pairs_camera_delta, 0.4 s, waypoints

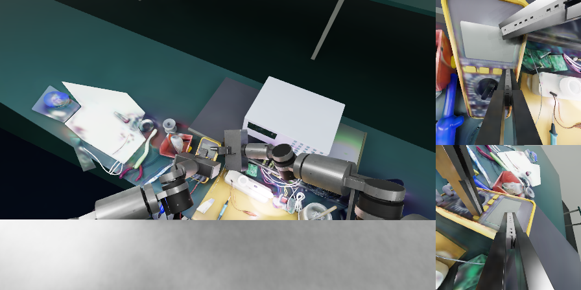R -16 14 829, -73 -3 68, -4 -100 -8, 0. L -36 59 834, 31 -8 95, 92 26 -28, 0. Base. Camera 869, 0 -47 -88

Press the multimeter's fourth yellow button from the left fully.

R: position x=+0 y=+0 z=+0 | L: position x=+1 y=+1 z=+4 rotation rx=-0.1 ry=+0.0 rz=+0.1
